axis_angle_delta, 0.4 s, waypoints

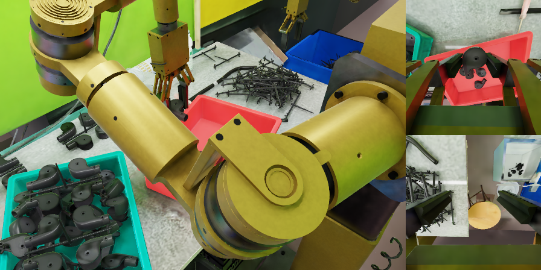R 424 -459 83, -2 1 -100, 2 -100 -1, 91. L 409 174 150, -1 -3 -100, 3 -100 3, 47. Camera -78 635 670, 48 -56 -67, -76 -65 1

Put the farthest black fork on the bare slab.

right position: 0.0 0.0 0.0; rotation: -0.49 0.79 -0.37 0.1
left position: 12.2 12.5 -10.3; rotation: 0.77 -0.10 0.62 2.6; gripper: 0.2
